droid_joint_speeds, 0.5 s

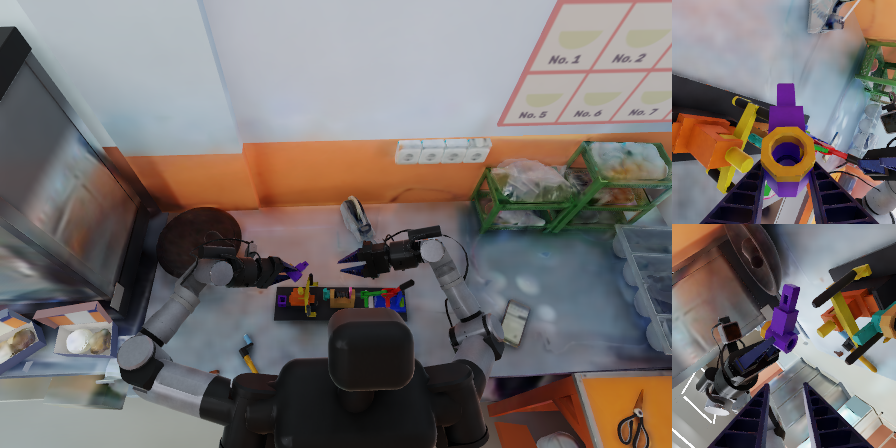R joints -45 -40 16 -89 -108 71 -28, 417 -2 235, 9 93 -37, -54 -26 -80, 29. L joints -41 82 -35 -104 122 49 47, 417 159 196, 30 -71 -64, 32 -56 76, 34. Camera -100 49 1320, 53 -3 -85, -5 -100 1

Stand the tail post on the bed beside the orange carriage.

[0.00, 0.00, 0.00, 0.00, 0.00, 0.00, 0.00, 0.71, -0.34, 0.04, -0.31, 0.09, -0.17, 0.24, -1.09, 1.00]
